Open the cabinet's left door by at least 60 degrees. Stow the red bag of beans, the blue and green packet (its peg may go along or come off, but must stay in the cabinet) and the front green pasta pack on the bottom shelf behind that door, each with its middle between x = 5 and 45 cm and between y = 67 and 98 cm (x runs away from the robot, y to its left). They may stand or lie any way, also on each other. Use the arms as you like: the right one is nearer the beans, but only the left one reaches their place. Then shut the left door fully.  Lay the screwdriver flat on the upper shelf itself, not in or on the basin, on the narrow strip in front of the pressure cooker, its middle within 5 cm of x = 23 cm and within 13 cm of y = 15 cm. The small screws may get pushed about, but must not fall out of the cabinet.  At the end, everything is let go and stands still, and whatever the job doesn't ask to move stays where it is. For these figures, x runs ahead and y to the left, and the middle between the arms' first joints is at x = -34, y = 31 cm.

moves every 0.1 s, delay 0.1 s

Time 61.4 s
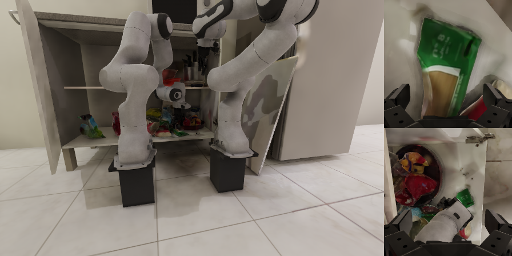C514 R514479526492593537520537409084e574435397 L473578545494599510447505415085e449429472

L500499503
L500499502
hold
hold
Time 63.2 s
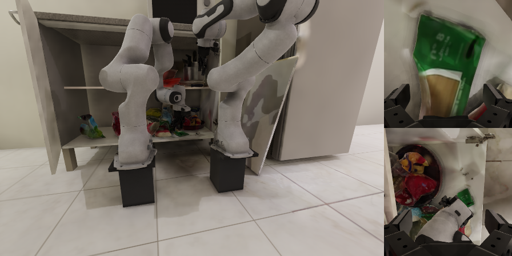C514 R514479526492593537520537409084e574435397 L473583546493599509446504416085e450433476

L501509503
L501509503
L501509503
L500509503
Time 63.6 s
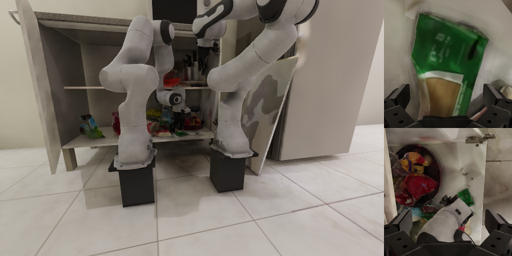C514 R514479526492593537520537409084e574435397 L472586546493599509446504416085e451434478

L500510503
L501508502
L501505502
L502502502
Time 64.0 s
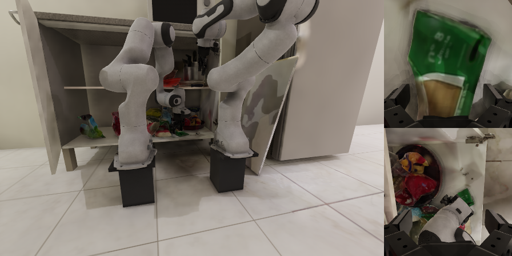C514 R514479526492593537520537409084e574435397 L472588547493599509446504416085e451436479

L502500502
L502499502
L501499502
hold
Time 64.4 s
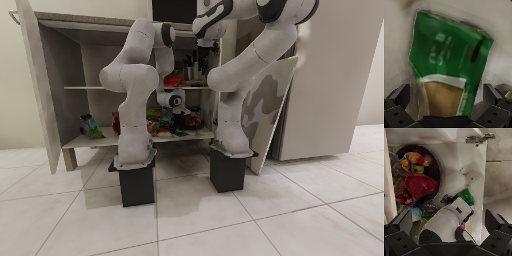C514 R514479526492593537520537409084e574435397 L472588547494599510446505416085e451436479

hold
hold
hold
hold
L500501499500500500460
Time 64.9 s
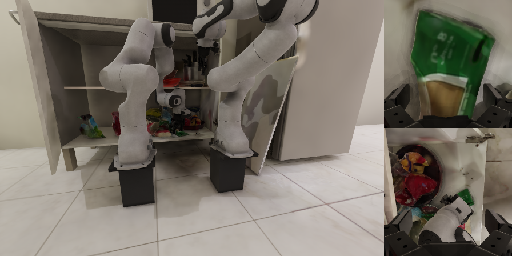C514 R514479526492593537520537409084e574435397 L472588547494599510447505416085e451436479

L500501499500500500460
L500501499500500500460
L500501499500500500460
L500502498500500500460
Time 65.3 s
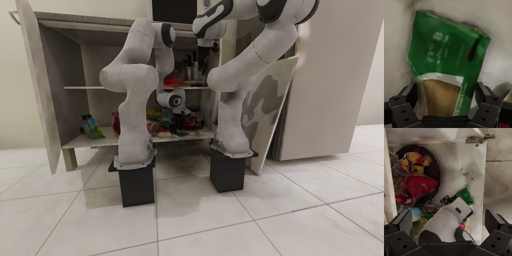C514 R514479526492593537520537409084e574435397 L473588548494599510447506416065e451436479

L500502498500500500460
L500502498500500500460
L500502498
L500502498
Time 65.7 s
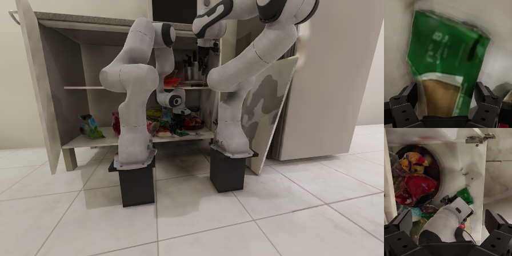C514 R514479526492593537520537409084e574435397 L473588548494599511446506416065e452436479

L500502498
L500502498
L500502498
L500501498
L500501498
L500501498
L505495494
L511489491
L513476486
L514463481
L508442476
L501423475
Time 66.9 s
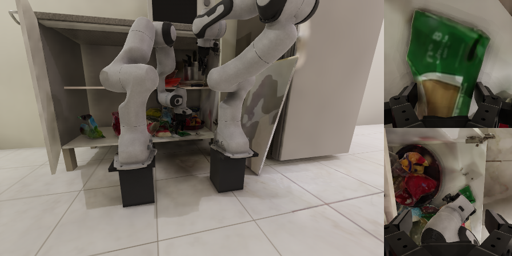C514 R514479526492593537520537409084e574435397 L477586544494599511446506416065e452433475

L494411473
L490406472
L488413472
L487423472
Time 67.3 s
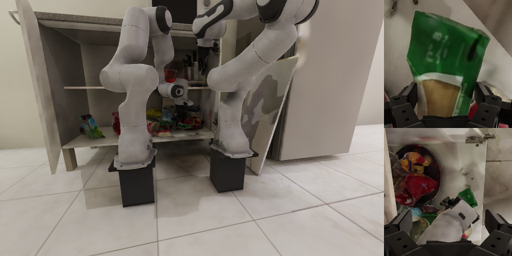C514 R514479526492593537520537409084e574435397 L477566540494599511448507415065e448423463

L488440475
L490453478
L492468483
L493477487
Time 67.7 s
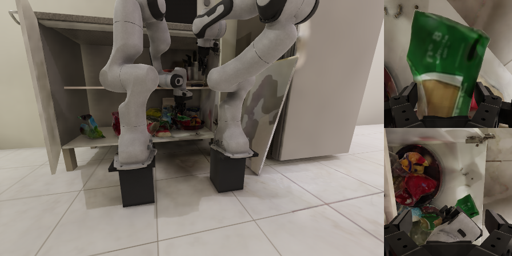C514 R514479526492593537520537409084e574435397 L476554536494599512448507415064e444416451

L494483490
L495485492
L496485493
L496484494
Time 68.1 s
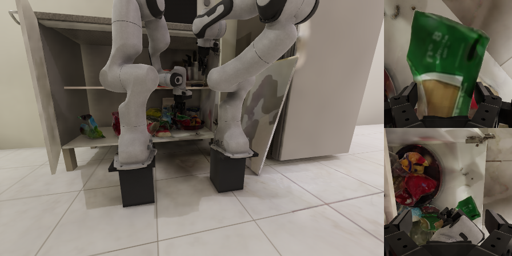C514 R514479526492593537520537409084e574435397 L475554535494599511448506415064e444415448

L496484495
L497486497
L498491497
L499497498
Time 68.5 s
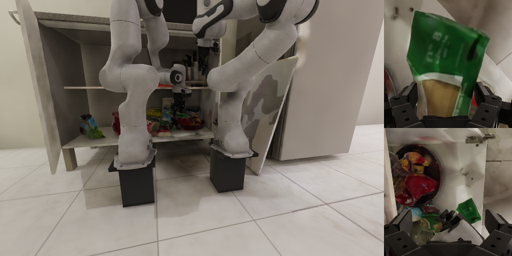C514 R514479526492593537520537409084e574435397 L474549534494599511447506416064e443414445

hold
L501504500
L501504502
L502503503
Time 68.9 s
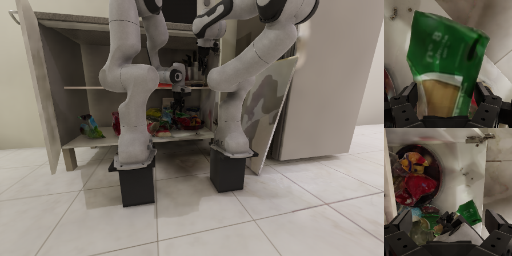C514 R514479526492593537520537409084e574435397 L474549533494599510446505416064e442414443

L502503503
L502503503
L494494499500498500490
L486484494499496500490
L466473487498491501490
L447462479498486501490
L426465476498482501490
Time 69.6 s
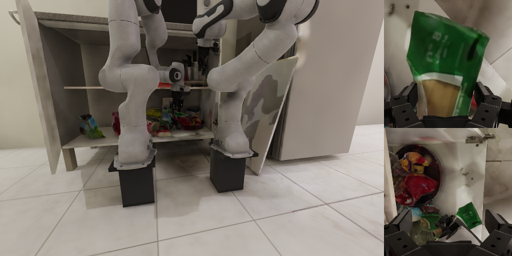C514 R514479526492593537520537409084e574435397 L468546531493599507453503412064e440413440

L413473473499479501490
L406484472499477501490
L406492472498477500490
L408496473498477500490
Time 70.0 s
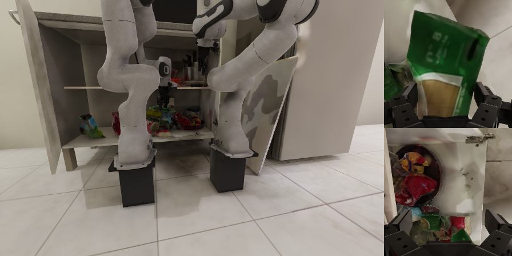C514 R514479526492593537520537409084e574435397 L442540526491600503474501403064e435411429

L410496475497477501490
L411496476497477501490
L411495478497477502490
L411495478497478502490
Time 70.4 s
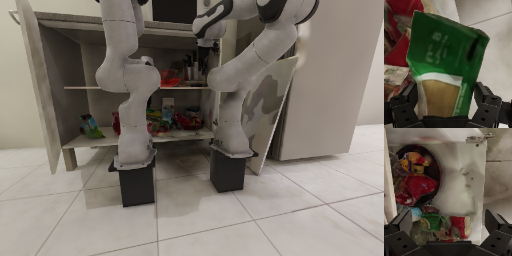C514 R514479526492593537520537409084e574435397 L415541520492600498499498400064e432411426

L410495479497478502490
L410499482497478502490
L410504486497479503490
L420523492498483503490
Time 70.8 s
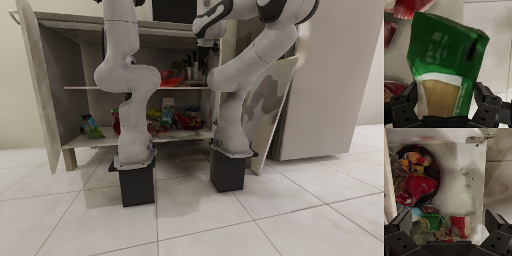C514 R514479526492593537520537409084e574435397 L389540513493600495523497403064e428411427

L430541497500488504490
L447560505502494504490
L460574510504498504490
L472576511504501504490
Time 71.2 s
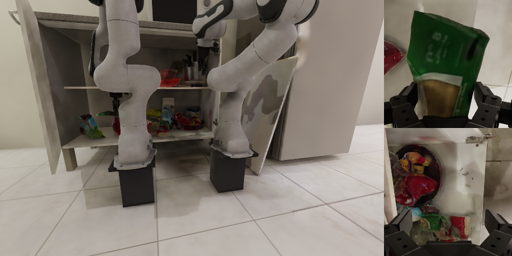C514 R514479526492593537520537409084e574435397 L372551511492600497534500406064e423413439

L476572511504502504490
L481561510503502503490
L483549510502502503490
L486540510502501502490
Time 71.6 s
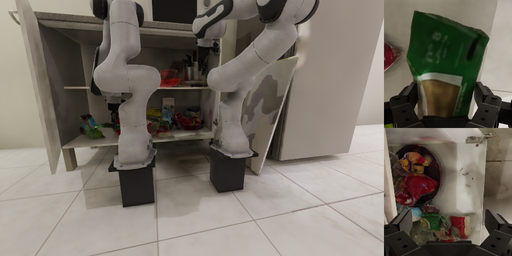C514 R514479526492593537520537409084e574435397 L368571512490599500533503406064e417420456

L488535509502501502490
L490533508
L491534506
L492531505
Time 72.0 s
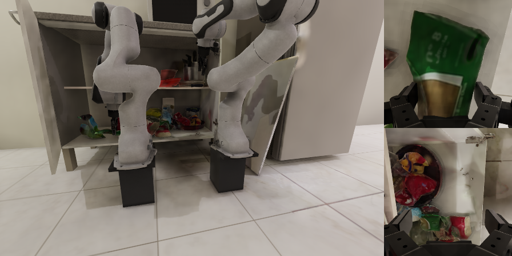C514 R514479526492593537520537409084e574435397 L366580513489599501532504405064e413426465

L493529505
L493520505
L494512505
L494506505501501502521
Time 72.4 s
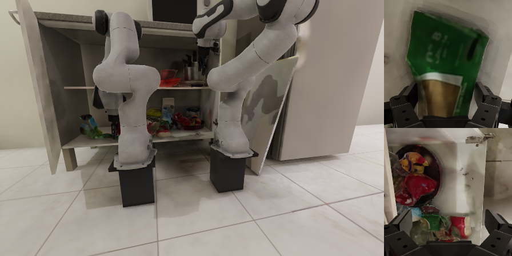C514 R514479526492593537520537409084e574435397 L365587513489599500532504405064e410430470

L495502505501501502521
L496501505502501502521
L496501503501501501514
L498502501501501501505
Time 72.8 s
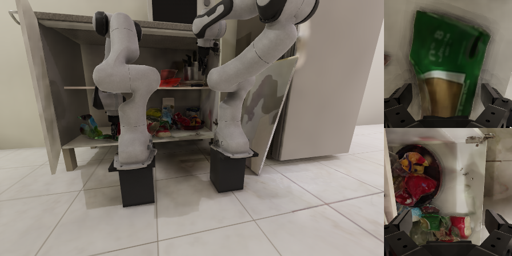C514 R514479526492593537520537409084e574435397 L364586514488599502532505405085e410431470

L499503499
L500503498
L500503498
L500503498
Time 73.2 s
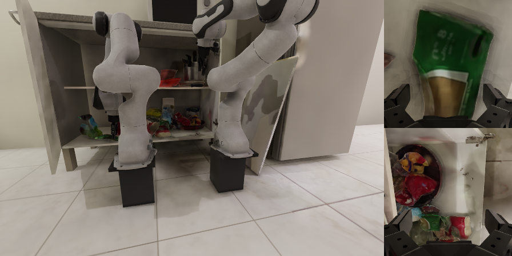C514 R514479526492593537520537409084e574435397 L364587514488599502531506405085e410431471

L500502498
L500501498
hold
hold
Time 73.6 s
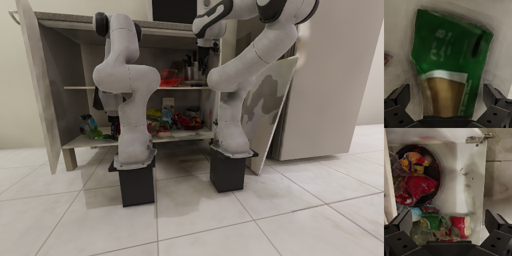C514 R514479526492593537520537409084e574435397 L364587514488599502531506405085e410431471

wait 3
L501486499
L501472498
L502448495
L504427493
L501410487499502496500
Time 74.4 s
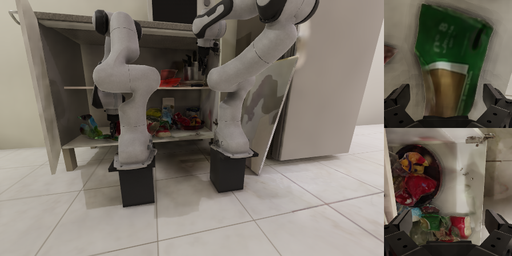C514 R514479526492593537520537409084e574435397 L362580514487599502531507405085e412427465

L499403481499503493500
L490401470500506490500
L482403461501509487500
L481405454501509487460
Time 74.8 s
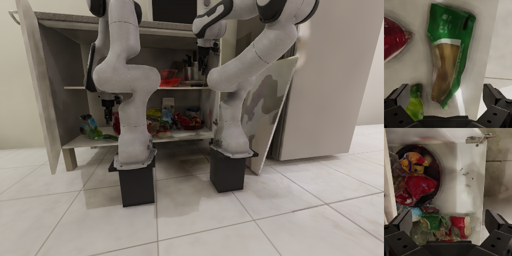C514 R514479526492593537520537409084e574435397 L357554510494600502527504404085e419416445

L483407453502508488460
L495408454503505492460
L505409454504503496460
L517410451504501501460
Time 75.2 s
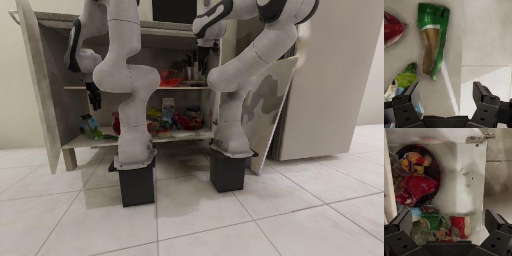C514 R514479526492593537520537409084e574435397 L350529497503600506522505403052e426412422

L524411446504499504460
L529413443505497506460
L532415440505495507467
L533417439505494508476
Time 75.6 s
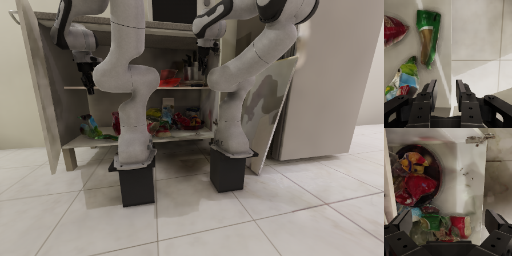C514 R514479526492593537520537409084e574435397 L354503484499599512522511403014e441415399

L533419439504493509486
L532420439504493509500
L530421440504492509500
L528420440503492508500
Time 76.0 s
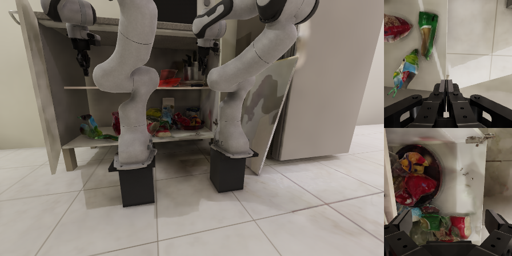C514 R514479526492593537520537409084e574435397 L361479469491598518524520405001e457426381

L526420440503491508500
L521421440503492507499
L517422439503493506499
L509428439504495504499
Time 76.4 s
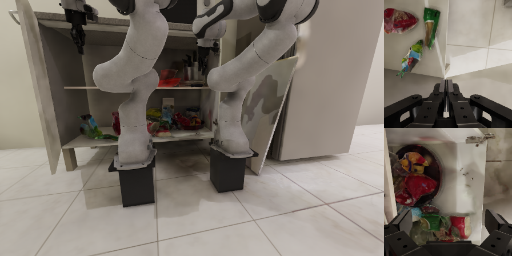C514 R514479526492593537520537409084e574435397 L367455454482595524527528408001e468436373

L502432439504498502499
L494437439504501499499
L488440438504502497499
L484441438505503495499
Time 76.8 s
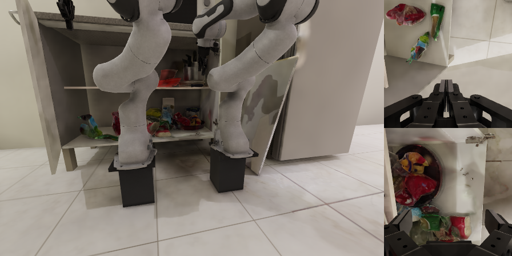C514 R514479526492593537520537409084e574435397 L367435438478592532525536410001e468439371

L482440441505504495499
L481439443505505494499
L481438445505505494499
L481437445505505493499
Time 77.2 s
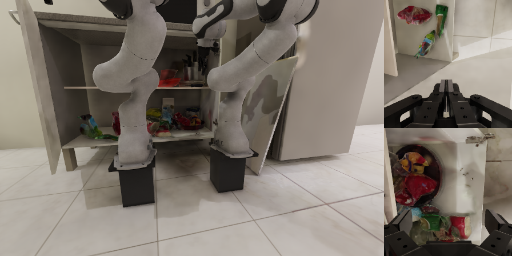C514 R514479526492593537520537409084e574435397 L362418421481590540521543412001e460435370

L481436445505505493499
L466451450504504494499
L451466455502503495499
L443495467500501495499
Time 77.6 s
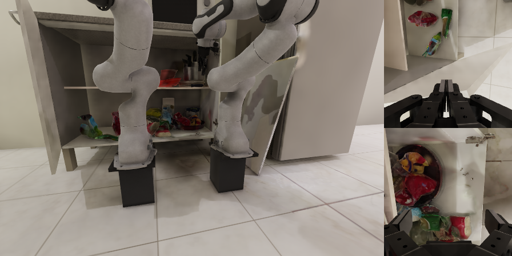C514 R514479526492593537520537409084e574435397 L354404406485587548517550415001e446429372

L442517477498500495499
L461534489497499495499
L477543495496498497499
L490540496497498498499
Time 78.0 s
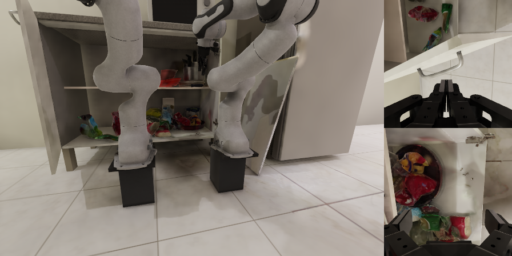C514 R514479526492593537520537409084e574435397 L339410404489587548517549415001e436426374

L498536496498498498499
L502527494
L504518492
L504511492
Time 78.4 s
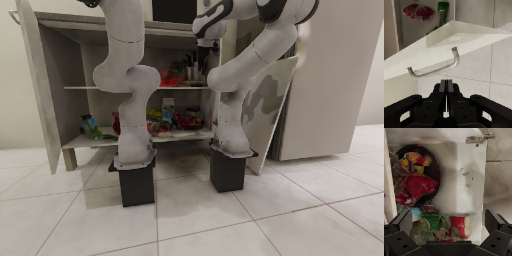C514 R514479526492593537520537409084e574435397 L337417405490588547518548414001e438427373

L504508492
L503507493
L503507493
L503506494
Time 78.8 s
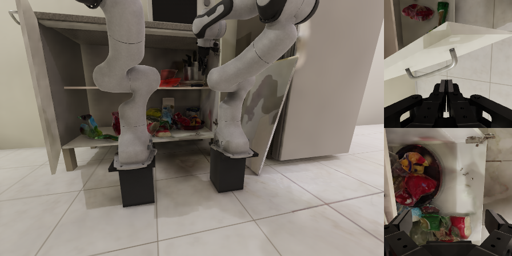C514 R514479526492593537520537409084e574435397 L338418404490588547518548414001e439428372

L502504496
L501502498
hold
hold
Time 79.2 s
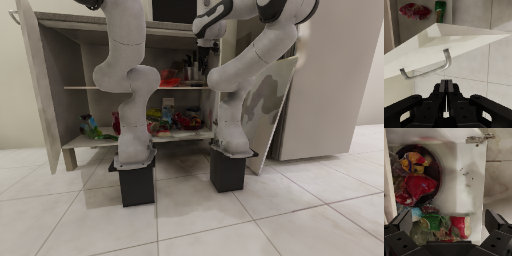C514 R514479526492593537520537409084e574435397 L338419403490588546519548414001e440429371

hold
hold
hold
hold
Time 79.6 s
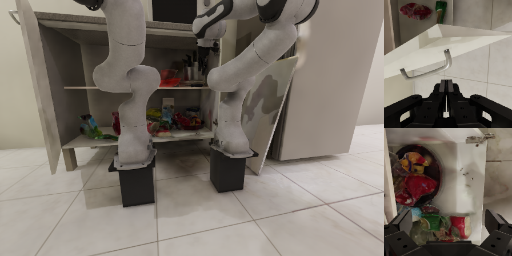C514 R514479526492593537520537409084e574435397 L339419403490588546520547414001e441430370

hold
L508502509
L517506517
L532511530
L544515539
L552516545503500501499
L555516549505500501499
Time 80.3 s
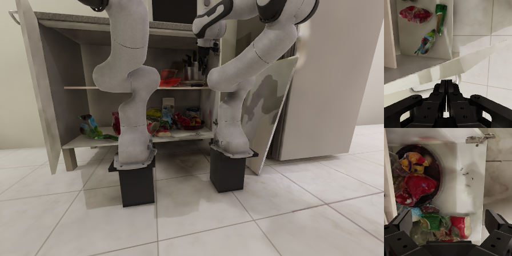C514 R514479526492593537520537409084e574435397 L347420412488589544520546413001e448432369

L557515554508501501499
L556513557510501501499
L553512559512501501499
L549511561512501501499
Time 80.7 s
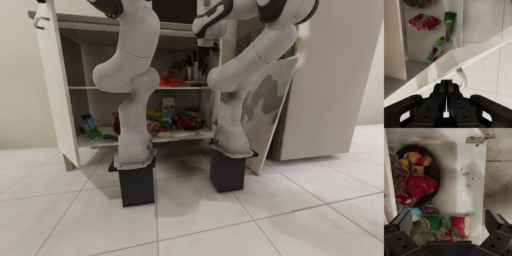C514 R514479526492593537520537409084e574435397 L362422428486586549519551416001e459438367

L545510563512501500499
L542510564512501500499
L537510566512501500499
L533509566512501500499
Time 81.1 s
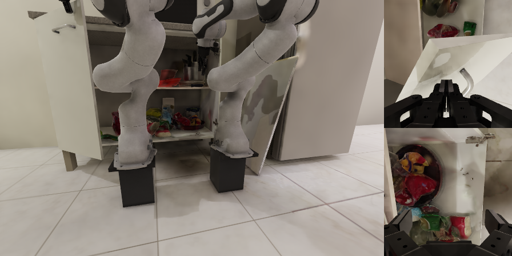C514 R514479526492593537520537409084e574435397 L373423447484580558517560422001e465443365

L528509566512501500499
L524508566511501500499
L519507565511501500499
L515506565510501499499
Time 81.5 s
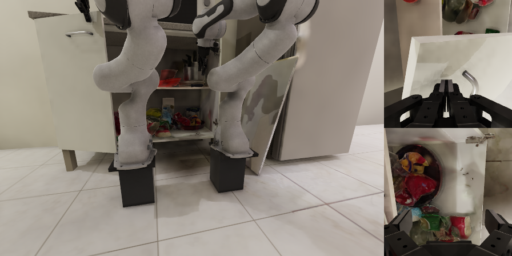C514 R514479526492593537520537409084e574435397 L379424467482574565515568428001e468445365

L511505559509501499499
L508504554507502498499
L504503549505502498499
L500503546503502497499
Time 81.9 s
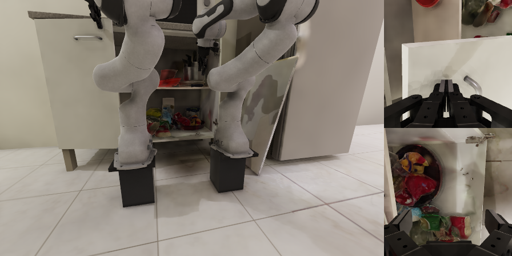C514 R514479526492593537520537409084e574435397 L382426482481569570514573433001e467444365

L498502540502501497499
L497501535501501497499
L497501528501501497499
L497500523501501497499
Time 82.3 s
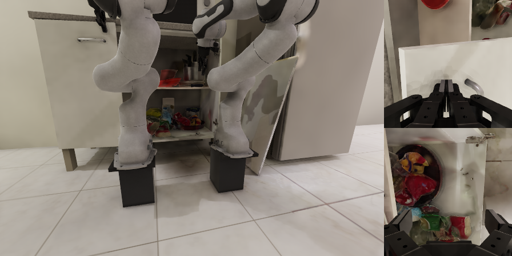C514 R514479526492593537520537409084e574435397 L382427492481568571513573433001e464440367

L497499520501501497499
L497498519501501497499
L497498519501501497499
L497498519501501497499
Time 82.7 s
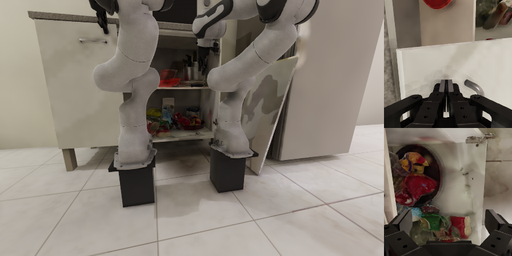C514 R514479526492593537520537409084e574435397 L382427496481568571513573434001e463437369

L497497516500501497499
L498497512500501497499
L498496509501501497499
L498496508501501497499
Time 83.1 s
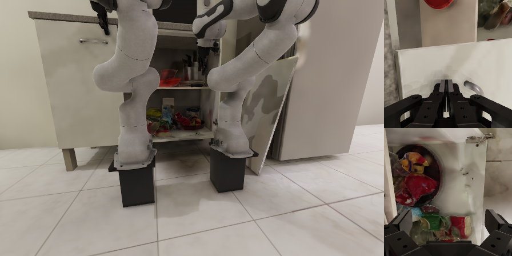C514 R514479526492593537520537409084e574435397 L381427498481568571513573433001e462436370

L500489499501501497499
L502481492501501497499
L504473481501501497540
L506468471500501497540
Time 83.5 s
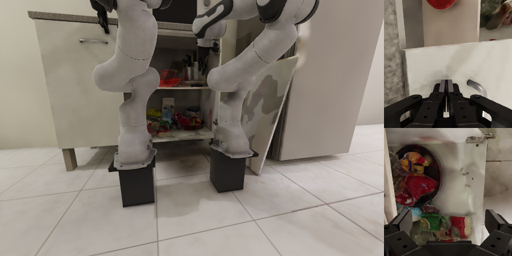C514 R514479526492593537520537409084e574435397 L382424497481567572514574434005e462436370

L507466464499501497540
L507467460499501498540
L506474465499501498540
L503481470498500498540
